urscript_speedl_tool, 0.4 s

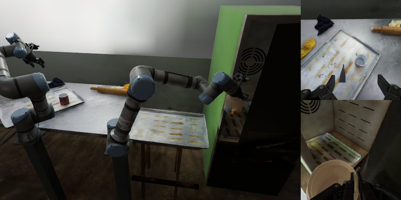R 586 578 982, 71 61 35, 52 -12 -84, 10. L -919 531 1411, 7 88 48, 99 0 -14, 88. Camera 965, 0 52 86, 100 0 0

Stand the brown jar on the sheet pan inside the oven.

speedl(in_tool([-0.031, -0.045, 0.275, 0.09, 0.01, -0.07]), a=5) # right
rq_move(255) # right
speedl(in_tool([0.000, 0.000, 0.000, 0.00, 0.00, 0.00]), a=5) # left
rq_move(0) # left
